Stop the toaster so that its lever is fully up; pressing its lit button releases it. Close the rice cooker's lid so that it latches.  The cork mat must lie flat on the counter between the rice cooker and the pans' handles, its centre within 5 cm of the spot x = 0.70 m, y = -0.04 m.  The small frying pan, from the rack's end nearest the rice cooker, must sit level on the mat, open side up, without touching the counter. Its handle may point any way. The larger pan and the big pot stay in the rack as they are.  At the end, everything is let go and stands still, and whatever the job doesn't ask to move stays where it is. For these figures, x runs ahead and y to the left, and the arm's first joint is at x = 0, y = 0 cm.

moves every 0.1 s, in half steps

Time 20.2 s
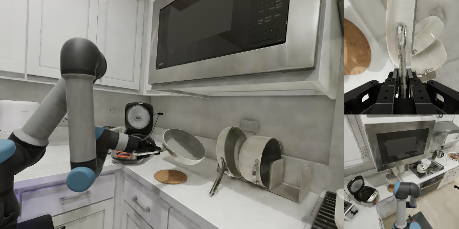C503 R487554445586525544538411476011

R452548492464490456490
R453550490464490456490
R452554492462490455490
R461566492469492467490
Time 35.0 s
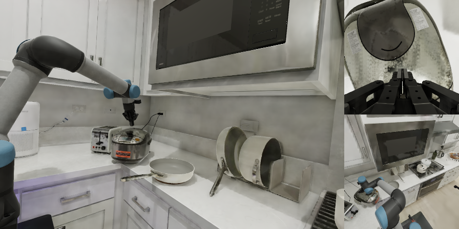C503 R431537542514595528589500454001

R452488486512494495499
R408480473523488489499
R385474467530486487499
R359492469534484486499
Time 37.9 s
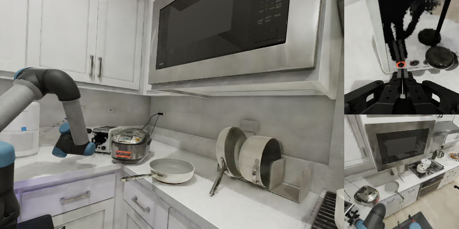C503 R357587556517559579598500479001

R499502510
R501502504
hold
hold
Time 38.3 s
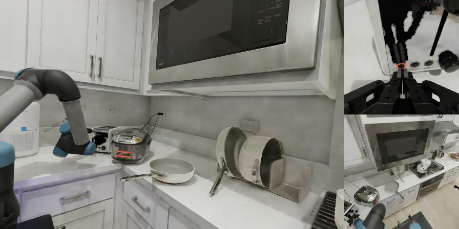C503 R357587557517559579598500479001

hold
R500496477
R499490454
R498472434502498500514
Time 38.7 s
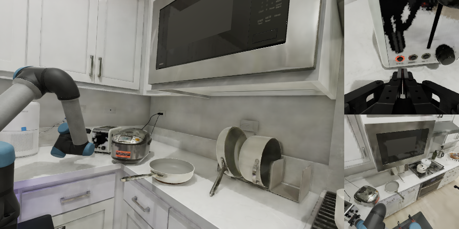C503 R357587552517560578598500479002

R499456432504498499514
R499442438506496500532
R501440447506496500520
R502440453506496500536
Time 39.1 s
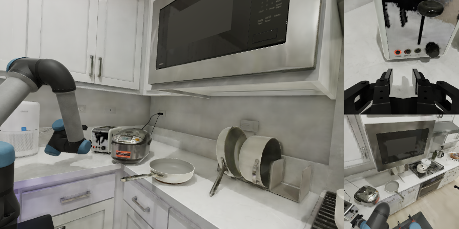C503 R357578541515557581598500481032

R500440451506498500524
R500438452506498500538
R500438451506496500527
R503446457504496499529
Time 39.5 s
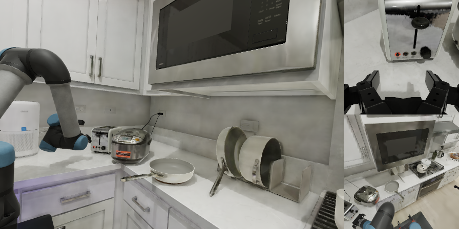C503 R356568532514555583599501483070

R502452461504496499518
R503470480502498499513
R502484490
R504496501
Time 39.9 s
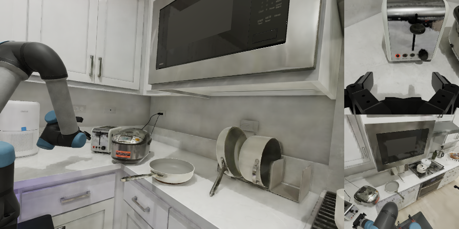C503 R356564528513554583599500485085

R502496499
R502496500
R502496500
hold
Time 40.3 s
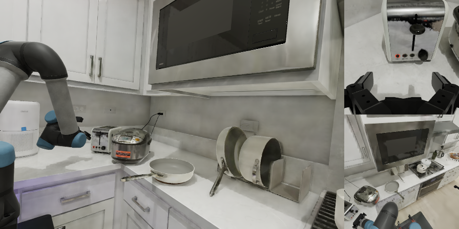C503 R356564528513554583599500484085

hold
hold
hold
hold
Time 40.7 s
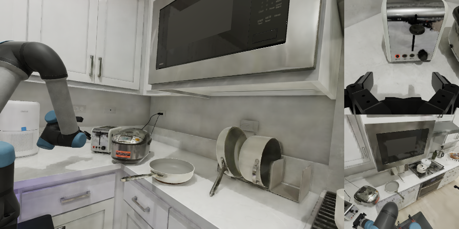C503 R356563528513554583599500484085

hold
hold
hold
hold
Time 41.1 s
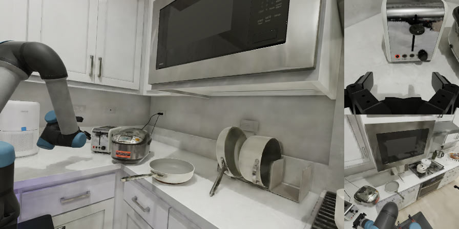C503 R356563528513554583599500484085

done
